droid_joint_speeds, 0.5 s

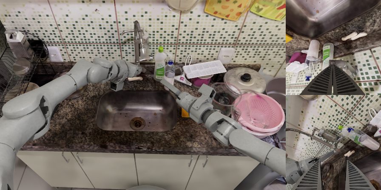R joints -42 -62 -64 -104 118 10 5, 643 -97 261, 79 56 -24, 12 -53 -84, 68. L joints 5 26 80 -56 109 -26 0, 799 38 207, 66 -39 -64, 51 86 1, 0. Camera -15 -29 1030, 62 4 -79, 3 -100 -3

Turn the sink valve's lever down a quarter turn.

[0.00, 0.00, 0.00, 0.00, 0.00, 0.00, 0.00, 0.42, 0.02, 0.00, 0.01, 0.02, 0.01, 0.04, 0.01, 1.00]
